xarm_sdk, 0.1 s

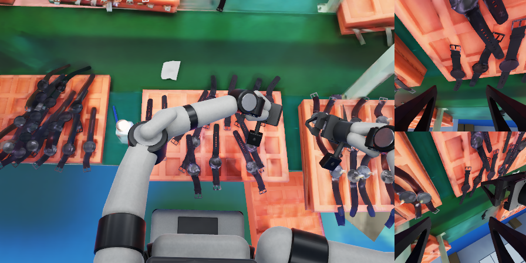R 381 -339 250, 41 33 -85, 14 90 42, 79. L 461 -192 146, 31 -17 -94, 27 96 -8, 69. Camera 53 15 1171, 31 1 -95, 4 -100 1
right.set_servo_cartesian([381.0, -338.9, 250.1, 153.7, 18.4, 162.0])
right.set_gripper_position(745)
left.set_servo_cartesian([460.9, -192.0, 146.0, -175.0, 19.8, 165.8])
left.set_gripper_position(653)

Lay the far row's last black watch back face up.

finish()
